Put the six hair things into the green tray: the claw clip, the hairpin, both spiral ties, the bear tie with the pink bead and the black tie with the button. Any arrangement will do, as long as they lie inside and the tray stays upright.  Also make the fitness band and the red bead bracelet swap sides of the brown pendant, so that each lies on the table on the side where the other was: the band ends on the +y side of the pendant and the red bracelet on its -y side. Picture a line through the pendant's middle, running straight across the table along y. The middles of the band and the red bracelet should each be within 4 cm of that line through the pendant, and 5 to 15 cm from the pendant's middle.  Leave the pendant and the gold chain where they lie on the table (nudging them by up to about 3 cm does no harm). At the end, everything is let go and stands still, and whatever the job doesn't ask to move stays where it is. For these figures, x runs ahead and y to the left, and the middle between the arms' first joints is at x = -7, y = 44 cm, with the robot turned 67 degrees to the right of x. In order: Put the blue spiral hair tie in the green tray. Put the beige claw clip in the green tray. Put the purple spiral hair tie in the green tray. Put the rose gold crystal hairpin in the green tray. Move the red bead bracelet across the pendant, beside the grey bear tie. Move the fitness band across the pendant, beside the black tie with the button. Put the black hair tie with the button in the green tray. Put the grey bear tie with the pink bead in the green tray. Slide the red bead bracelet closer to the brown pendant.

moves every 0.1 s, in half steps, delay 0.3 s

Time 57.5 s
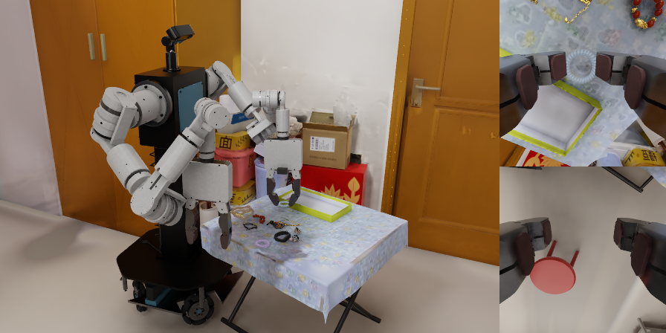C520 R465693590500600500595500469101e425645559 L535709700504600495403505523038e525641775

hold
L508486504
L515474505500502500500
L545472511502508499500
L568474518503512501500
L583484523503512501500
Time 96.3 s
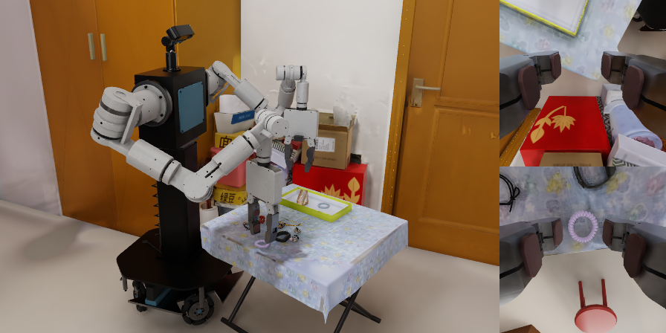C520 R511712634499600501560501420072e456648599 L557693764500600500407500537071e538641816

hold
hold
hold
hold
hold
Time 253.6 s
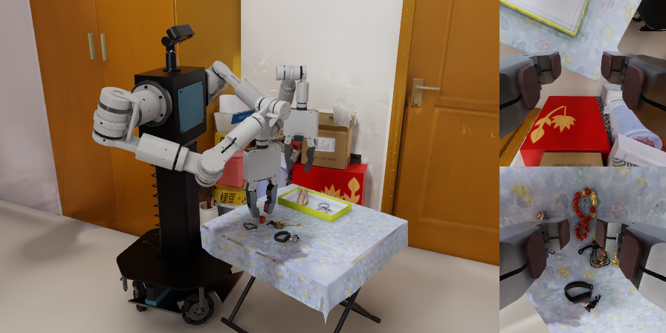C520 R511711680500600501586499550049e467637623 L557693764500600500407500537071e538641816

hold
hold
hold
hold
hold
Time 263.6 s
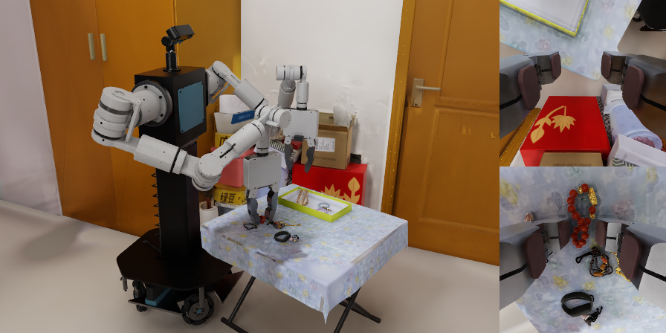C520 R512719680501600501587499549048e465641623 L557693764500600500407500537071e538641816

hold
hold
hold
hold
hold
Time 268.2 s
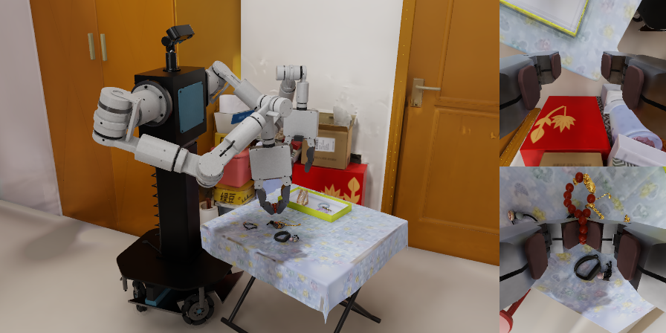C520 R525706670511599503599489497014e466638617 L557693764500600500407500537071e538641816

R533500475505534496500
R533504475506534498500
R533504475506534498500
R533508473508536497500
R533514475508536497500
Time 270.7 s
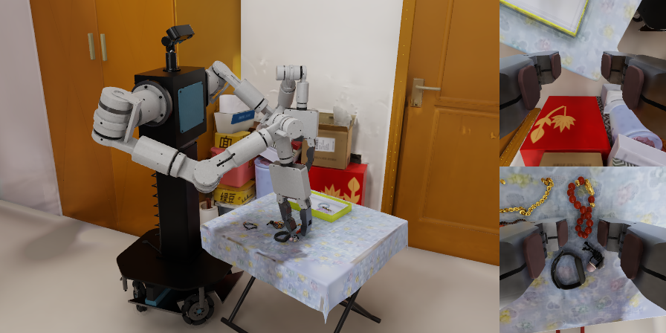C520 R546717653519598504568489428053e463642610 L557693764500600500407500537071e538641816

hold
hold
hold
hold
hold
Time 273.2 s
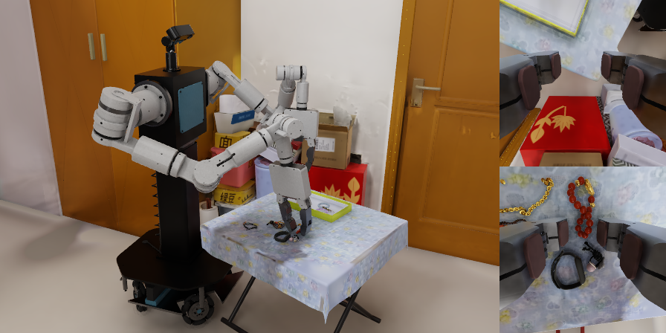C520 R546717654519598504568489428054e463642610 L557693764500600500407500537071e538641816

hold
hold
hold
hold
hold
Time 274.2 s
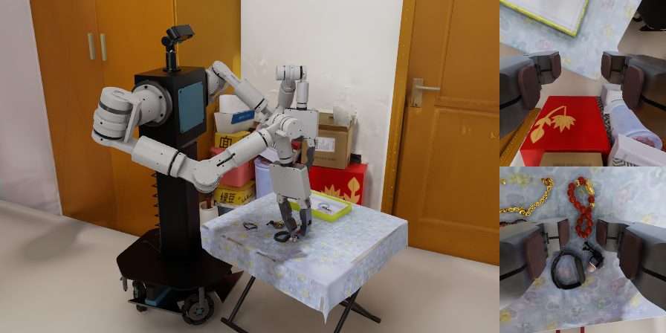C520 R546717654519598504568489428052e463642610 L557693764500600500407500537071e538641816

hold
hold
hold
hold
hold
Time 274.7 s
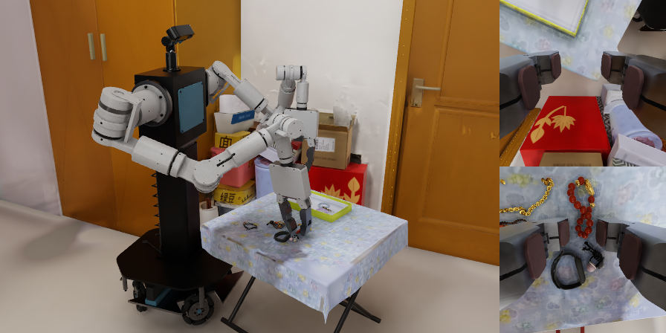C520 R546717654519598504568489428051e463642610 L557693764500600500407500537071e538641816

hold
hold
hold
hold
hold
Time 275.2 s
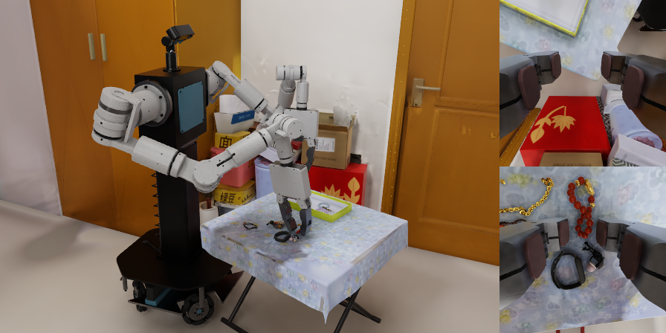C520 R546717654519598504568489428051e463642610 L557693764500600500407500537071e538641816

hold
hold
hold
hold
hold
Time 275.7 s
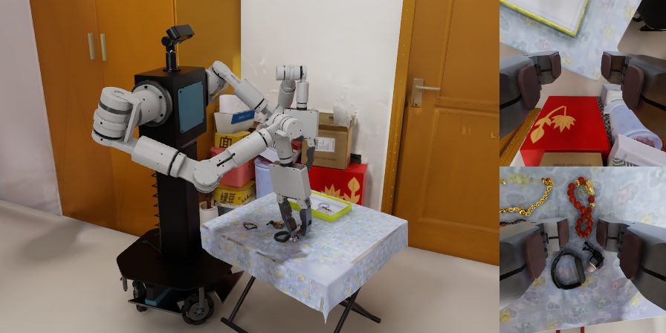C520 R546717654519598504568489428051e463642610 L557693764500600500407500537071e538641816

hold
hold
hold
hold
hold
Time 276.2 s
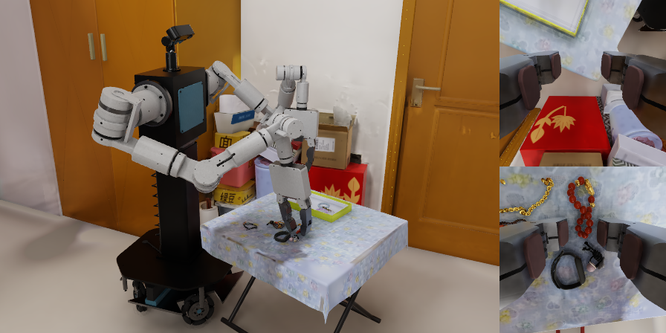C520 R546717654519598504568489428052e463642610 L557693764500600500407500537071e538641816

hold
hold
hold
hold
hold
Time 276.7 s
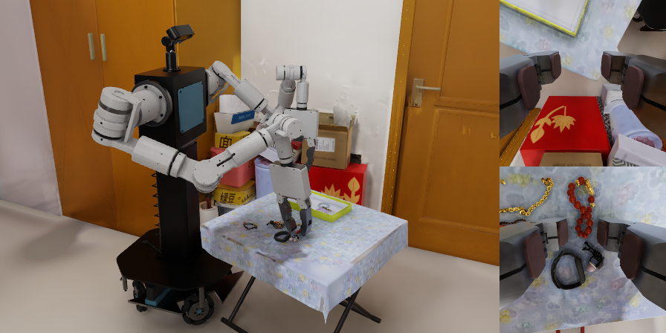C520 R546717654519598504568489428052e463642610 L557693764500600500407500537071e538641816

hold
hold
hold
hold
hold
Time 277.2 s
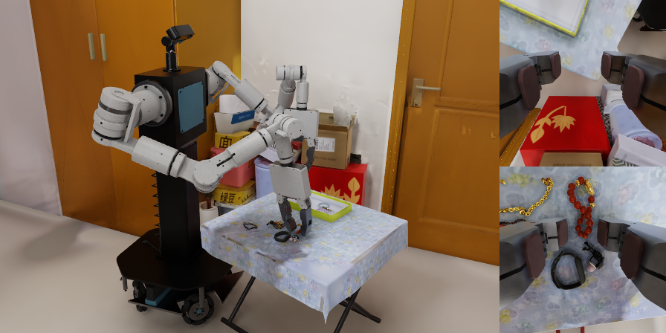C520 R546717654519598504568489428053e463642610 L557693764500600500407500537071e538641816

hold
hold
hold
R497486499500504500500
R497470499500508500500
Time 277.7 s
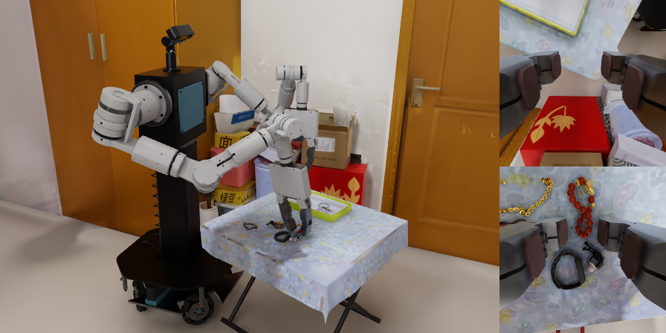C520 R546717654519598504568489428054e463641610 L557693764500600500407500537071e538641816

R495468498503518503500
R490470495506528504500
R487478494504530505509
R487486494505532507509
R488488496505532507510
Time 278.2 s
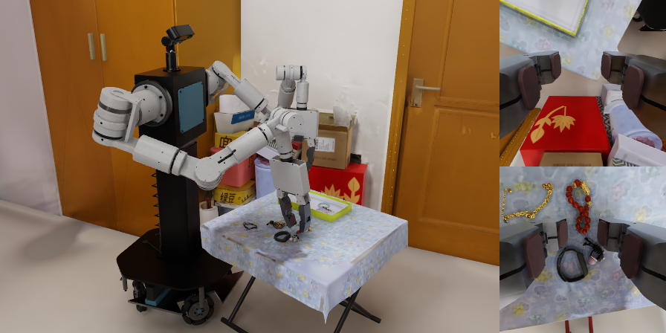C520 R545712653518598503560491421054e464639610 L557693764500600500407500537071e538641816

R487490494504532505511
R487494494504532505510e502490493
R485498495504532505512e503490490
R486498492502532506510
R486498492502534506510
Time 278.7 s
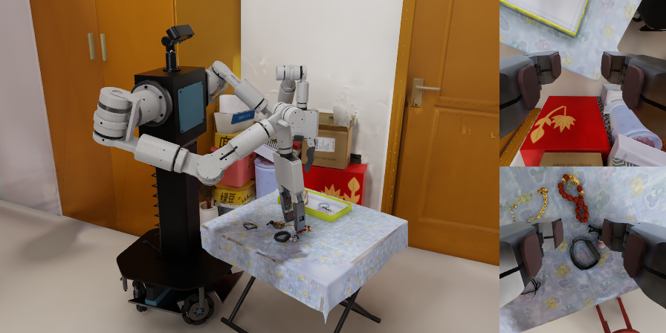C520 R541708652513599503533498406072e466637612 L557693764500600500407500537071e538641816

R485498495504534505510
R485500495502532506511
R487500494502532506500
R487500494502532506500
R485502495501532504500
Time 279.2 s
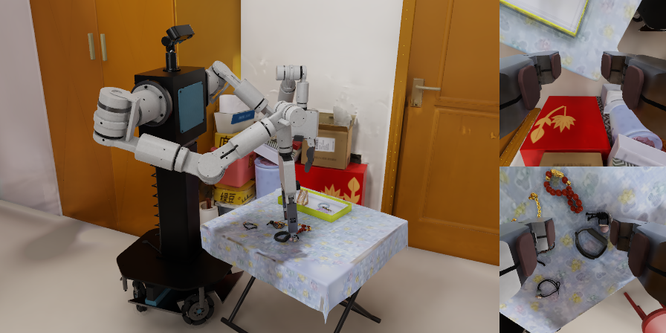C520 R538708649509600502501501400094e466635611 L557693764500600500407500537071e538641816

R485502495501532504500e501494491
R488502496499532504505e503488490
R486504492500534506500
R486506492500534506500
R486508492499532504500
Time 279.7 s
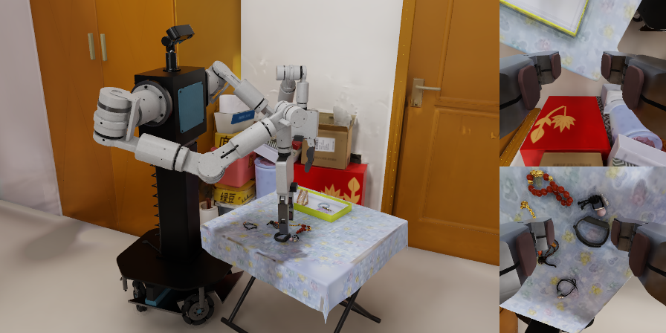C520 R534708648504600501469502405096e467635612 L557693764500600500407500537071e538641816

R488514496501524502500
R490520497501518502500
R496512499499510503500e501498496
Re502492495
hold
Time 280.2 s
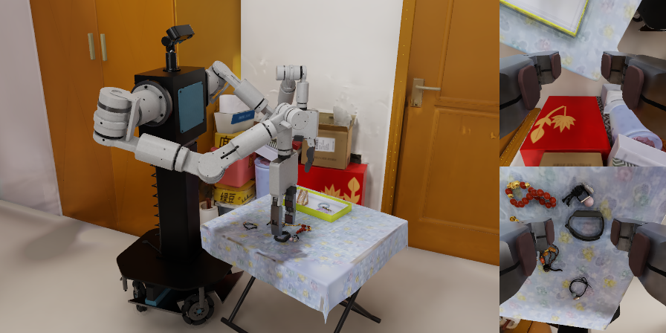C520 R531710646501600500444500417095e467635612 L557693764500600500407500537071e538641816

hold
hold
hold
hold
hold
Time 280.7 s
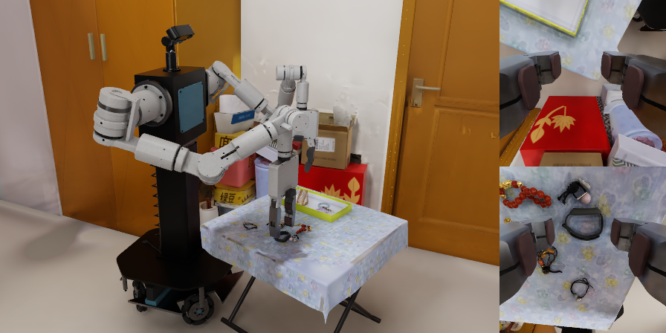C520 R530712646499600499442499419096e466635611 L557693764500600500407500537071e538641816

hold
hold
hold
hold
hold
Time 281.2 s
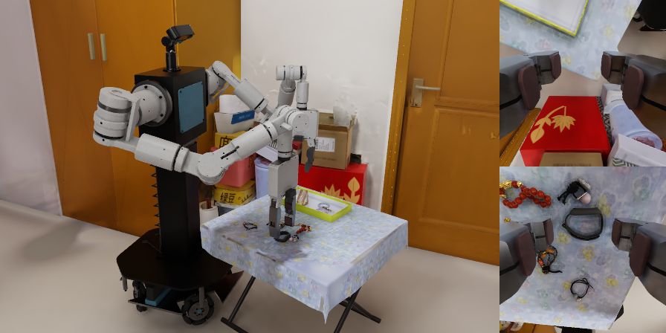C520 R530712646499600499442499419097e466635611 L557693764500600500407500537071e538641816

hold
hold
hold
hold
hold
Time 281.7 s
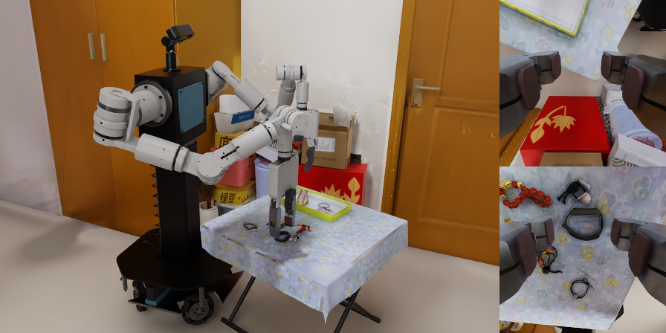C520 R530712646499600499442499419095e466635611 L557693764500600500407500537071e538641816

hold
hold
hold
hold
hold
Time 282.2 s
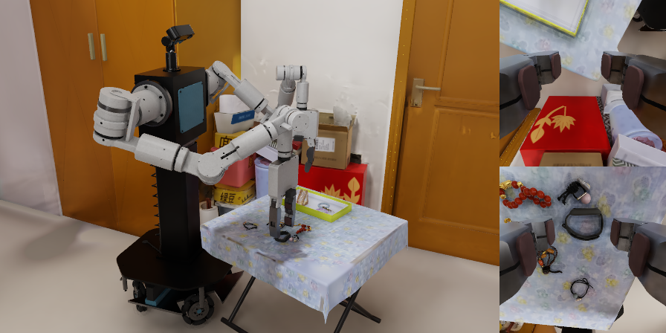C520 R530712646499600499442499419096e466635611 L557693764500600500407500537071e538641816

hold
hold
hold
hold
hold
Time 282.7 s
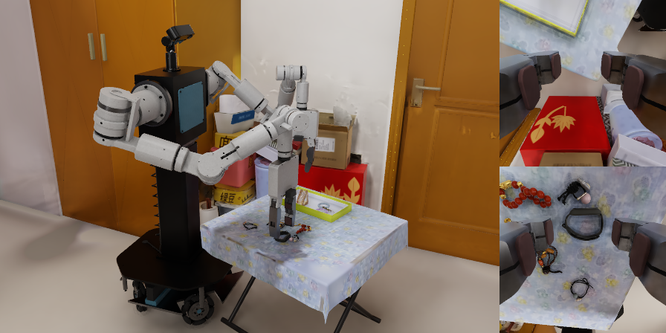C520 R530712646499600499442499419097e466635611 L557693764500600500407500537071e538641816

hold
hold
R499502498500498500500
R501502497502496499500
R501504497502496499500
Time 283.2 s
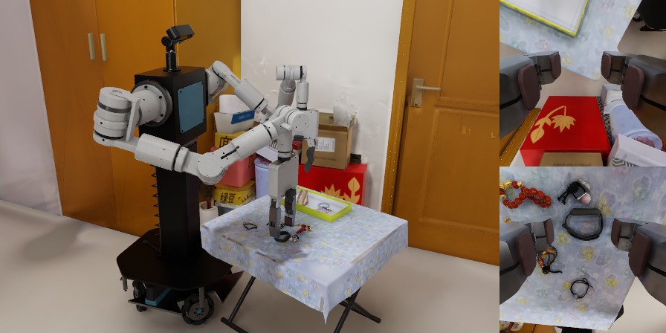C520 R530712646499600499442499419096e466635611 L557693764500600500407500537071e538641816

R501504496500494500500
R501504496500494500500
R501504497500496500500
hold
hold
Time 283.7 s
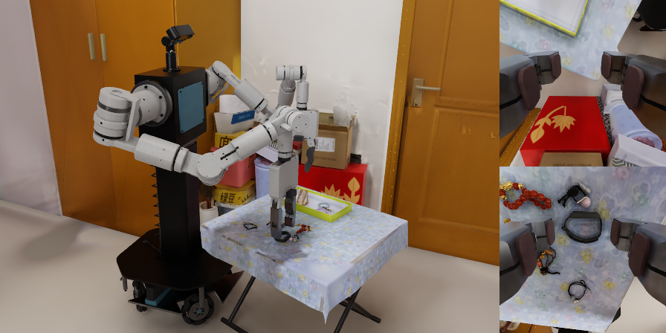C520 R531712645500600500444500417095e466636610 L557693764500600500407500537071e538641816

R500504500
R500506500
R500506500
R500506500
R500506500
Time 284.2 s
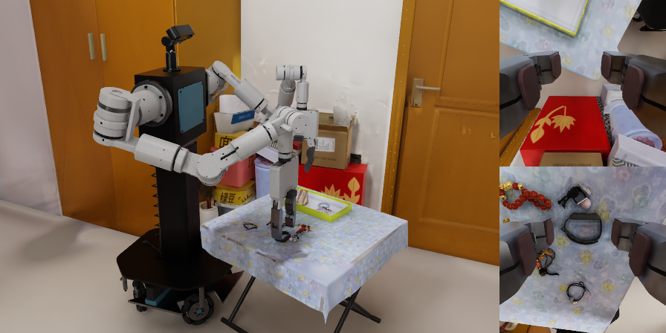C520 R531712645500600500445500416097e466636610 L557693764500600500407500537071e538641816

R497504499
R497502499
R500504500
R500506500
R500506500
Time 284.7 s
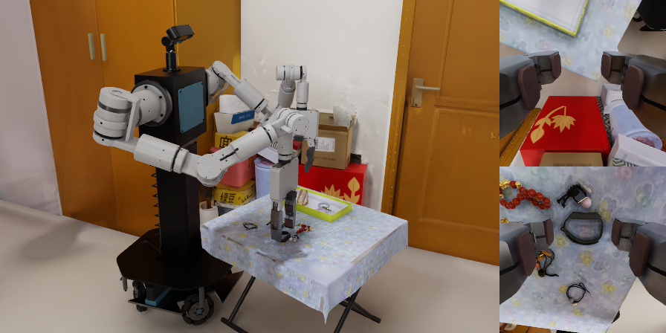C520 R531714645500600500445500416096e466636610 L557693764500600500407500537071e538641816

R500506500
R500504500
R500504500
R500506500
R500504500
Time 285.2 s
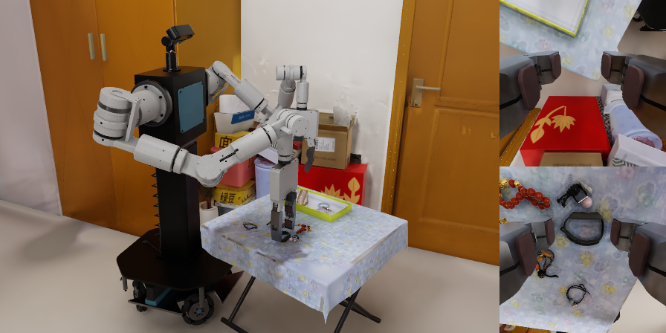C520 R531715645500600500446500416095e465637610 L557693764500600500407500537071e538641816

R498504501
R499506498
R500506500
R500504500
R500504500
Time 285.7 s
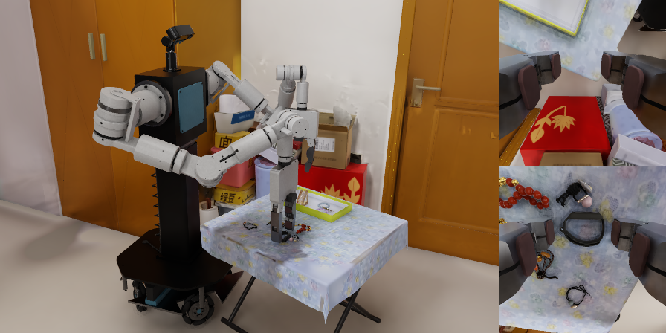C520 R531716645500600500446500416097e465637610 L557693764500600500407500537071e538641816

R500504500
R498504501
R498506501
R499506498
R499504498e502494493
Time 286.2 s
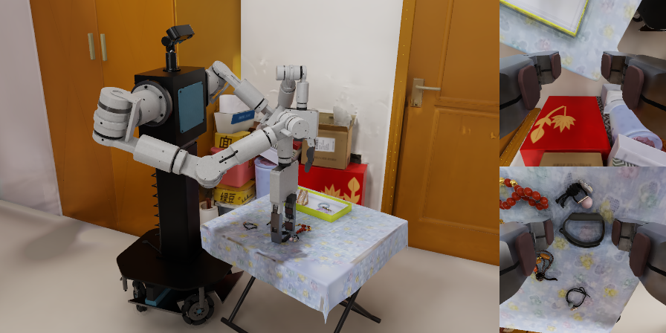C520 R531717645500600500446500416097e465638610 L557693764500600500407500537071e538641816

R500504500e502494495
R501504497
hold
hold
hold
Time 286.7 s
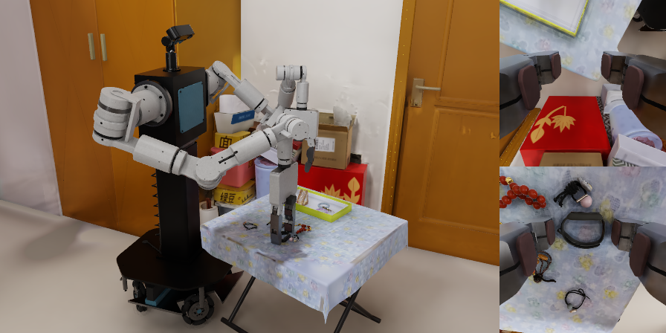C520 R531718645500600500446500416096e465638609 L557693764500600500407500537071e538641816

hold
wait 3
R500502500500498500490
R500502500500498500490
R499502498501500502492
R499502498500500500490
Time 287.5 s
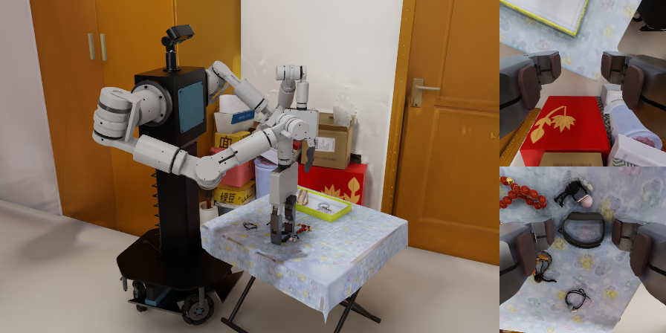C520 R531718645500600500446500416089e465638609 L557693764500600500407500537071e538641816

R500502500500500500493
R501502502500500500493
R500502500500500500496
R500504500500500500493
R500502500500500500506
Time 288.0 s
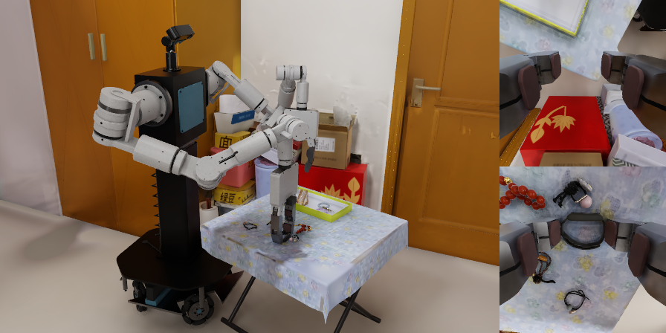C520 R531719645500600500446500416067e465638609 L557693764500600500407500537071e538641816

hold
R500498500
R500496500
R500484500
R500474500
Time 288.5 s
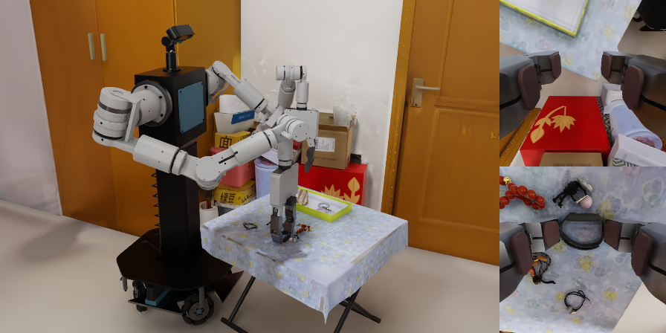C520 R531719645500600500446500416059e465638609 L557693764500600500407500537071e538641816

R502458499502500493500
R502444499502500487500
R502466499501500491500
R503492501
hold
hold
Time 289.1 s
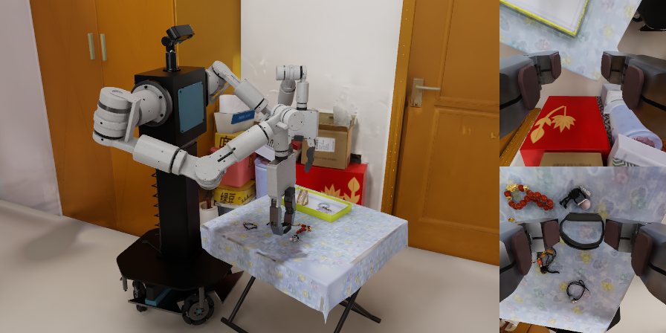C520 R531709645505600501446503416059e465637607 L557693764500600500407500537071e538641816

hold
R493492511498496501500
R487482524498492501500
R472482553498484501500
R460488576498476501500
R454494589499472503500
R450498591499472503500
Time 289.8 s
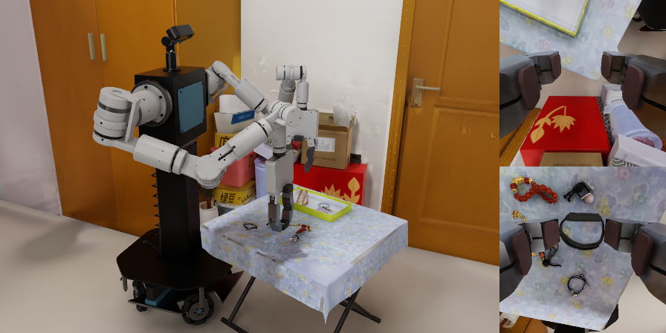C520 R528707648505600500450503414059e465637609 L557693764500600500407500537071e538641816

R451500594499472503500
R449502595499472504500
R449506593499472504500
R451510592501472502500
R460524576501478502500
